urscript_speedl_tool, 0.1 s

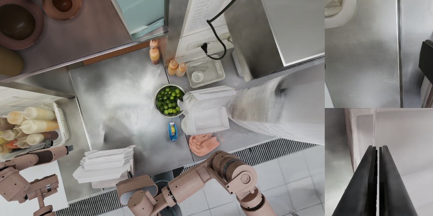R -156 818 -289, -39 92 10, -92 -38 -11, 1. L -484 818 -168, -1 100 -1, 98 1 19, 82. Camera 997, 0 100 4, 100 0 0

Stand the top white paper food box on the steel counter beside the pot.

speedl(in_tool([0.039, -0.026, -0.032, -0.03, 0.13, -0.32]), a=5) # right
rq_move(255) # right
speedl(in_tool([0.000, 0.000, 0.000, 0.00, 0.00, 0.00]), a=5) # left
rq_move(1) # left
